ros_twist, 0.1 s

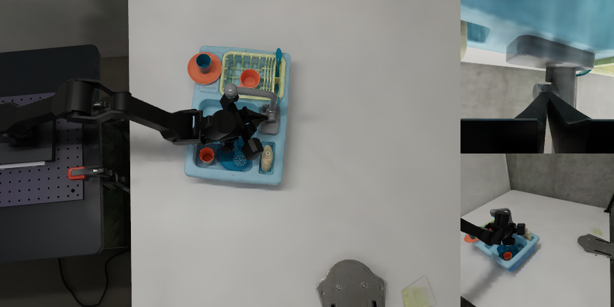R 630 -4 149, 87 27 -41, -32 95 -6, 0. Camera 519 -348 1207, 1 24 -97, 100 -8 -1

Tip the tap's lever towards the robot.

twist: {linear: {x: -0.025, y: 0.002, z: 0.003}, angular: {x: 0.00, y: 0.00, z: 0.00}}
gripper: {position: 0.000}
